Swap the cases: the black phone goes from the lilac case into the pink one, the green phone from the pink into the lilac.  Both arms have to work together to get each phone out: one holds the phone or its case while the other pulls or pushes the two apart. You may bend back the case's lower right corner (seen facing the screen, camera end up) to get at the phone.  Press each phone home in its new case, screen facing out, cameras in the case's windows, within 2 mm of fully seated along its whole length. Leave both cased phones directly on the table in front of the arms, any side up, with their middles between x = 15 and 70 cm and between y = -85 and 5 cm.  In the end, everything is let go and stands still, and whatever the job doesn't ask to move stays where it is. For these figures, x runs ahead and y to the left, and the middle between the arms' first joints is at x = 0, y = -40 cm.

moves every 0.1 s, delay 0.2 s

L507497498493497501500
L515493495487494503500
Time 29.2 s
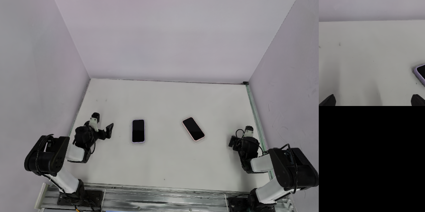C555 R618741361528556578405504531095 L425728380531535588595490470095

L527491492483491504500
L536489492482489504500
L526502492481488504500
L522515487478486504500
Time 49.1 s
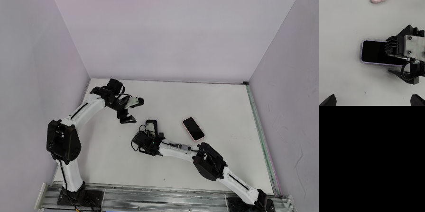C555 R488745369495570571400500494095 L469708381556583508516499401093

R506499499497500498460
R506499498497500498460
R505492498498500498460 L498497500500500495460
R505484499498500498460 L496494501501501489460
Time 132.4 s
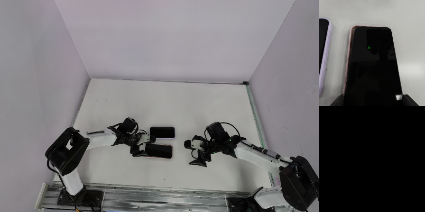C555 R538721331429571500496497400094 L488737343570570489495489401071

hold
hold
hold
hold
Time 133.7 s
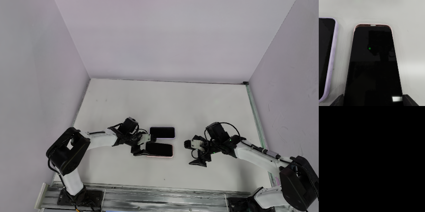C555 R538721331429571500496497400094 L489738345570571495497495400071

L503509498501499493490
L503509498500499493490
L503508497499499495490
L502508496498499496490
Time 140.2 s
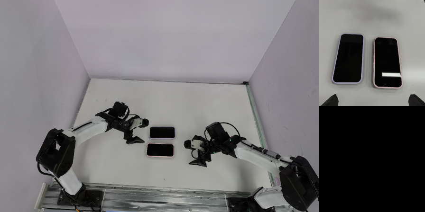C555 R538721331429571500496497400094 L482718357575566496499494400089

L499480502504504497500
L501481500504503498500
L501482500504503498500
L501484500504503498500
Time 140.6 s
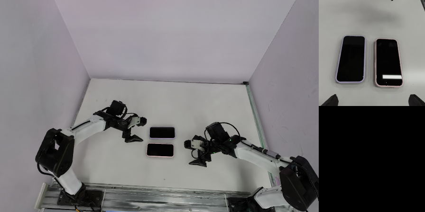C555 R538721331429571500496497400094 L480716358577564496498495400089

L501484500504503498500
L501485500503502498500
L500487501503501499500
L500493500
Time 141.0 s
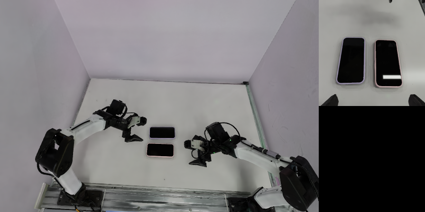C555 R538721331429571500496497400094 L480715358577563495497496400089

hold
L499502500
L499503500
L500503501
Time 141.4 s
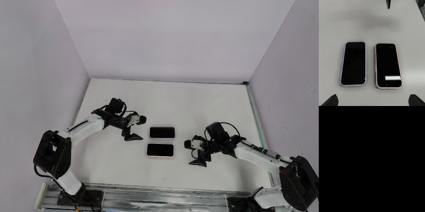C555 R538721331429571500496497400094 L481712358578562496496499400089

L500503501
L500503501
L500503501
L500503501
L500503501
L500503501
L500502501
L500502501
L500502501
L500502501
L500502501
L500502501
L500502501
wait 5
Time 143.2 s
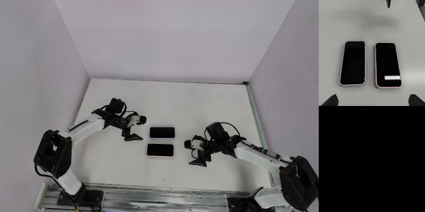C555 R538721331429571500496497400094 L481712358578562495496498400089

hold
hold
hold
hold
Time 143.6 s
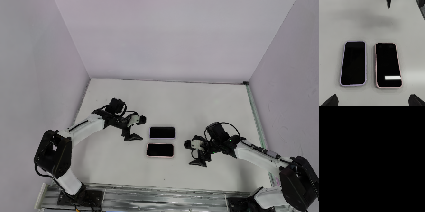C555 R538721331429571500496497400094 L481712358578562496496499400089

done
